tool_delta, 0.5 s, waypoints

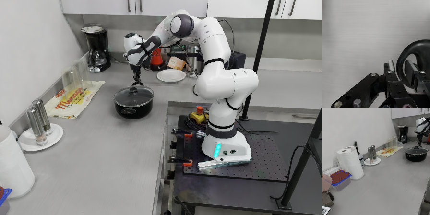R -155 724 1464, 9 97 21, -11 22 -97, 22. Camera 844, 0 54 84, 100 0 0

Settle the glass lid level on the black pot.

R507528412491501499499
